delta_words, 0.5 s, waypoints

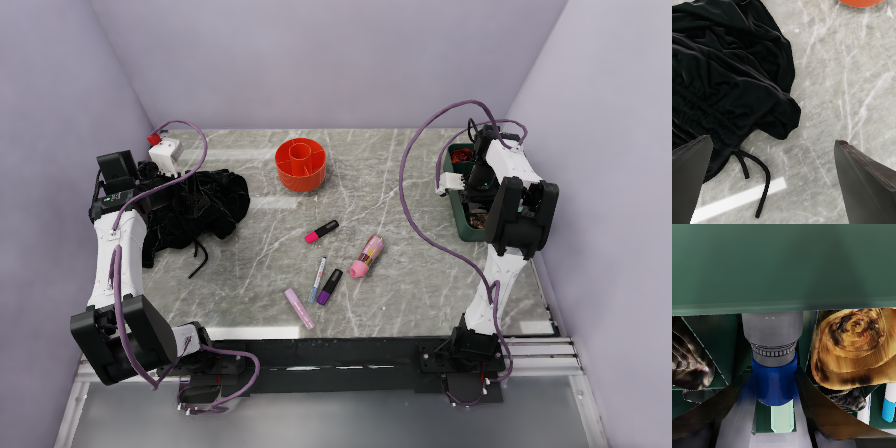R 434 879 593, 11 99 2, -3 -2 100, 27. L -331 739 502, 32 60 74, 94 -12 -31, 86. Camera 956, 2 86 50, 100 -2 0

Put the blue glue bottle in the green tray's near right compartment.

R left 7 down 10 near 6 tipnear 2 tipleft 1 close 27 L right 0 tipaway 0
